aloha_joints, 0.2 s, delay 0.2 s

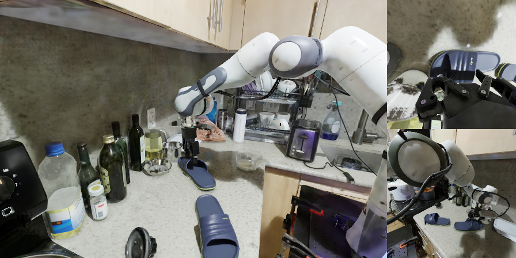R joints -10 49 0 -81 6 117 -70, 661 -94 51, -19 13 -97, -81 54 23, 88. Camera 230 589 490, 50 -80 -32, -84 -54 3
[-0.171, 0.850, -0.004, -1.412, 0.103, 2.048, -1.230, 1.00]

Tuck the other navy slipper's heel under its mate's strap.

[-0.167, 0.829, -0.006, -1.454, 0.104, 2.096, -1.222, 0.49]
